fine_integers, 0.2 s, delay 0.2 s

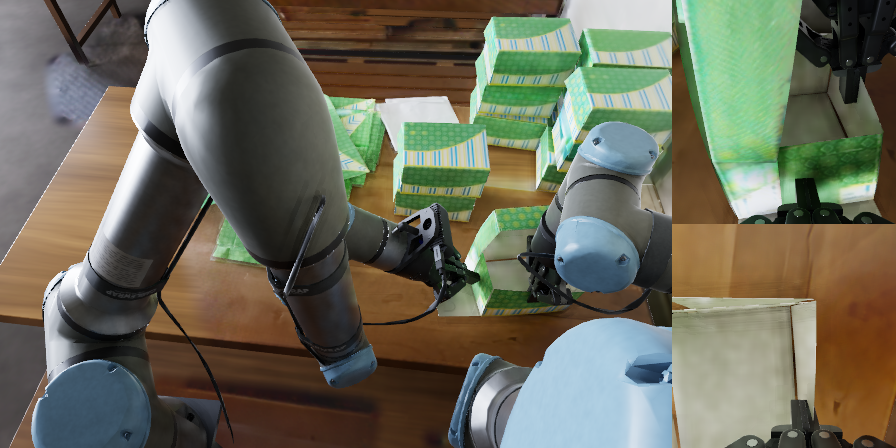R 270 -262 68, -10 0 -100, -99 -13 10, 2. L 307 -169 47, 7 -81 -58, -100 -9 0, 0. Camera -104 4 768, 58 8 -81, 9 -100 -3
26996,-26189,6808,23088,-20318,-1166,241,30741,-16902,4683,17269,-15862,8971,13

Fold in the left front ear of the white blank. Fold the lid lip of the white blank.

27174,-26765,7468,23545,-20605,-2405,12,28528,-10956,8160,17275,-15859,8971,14
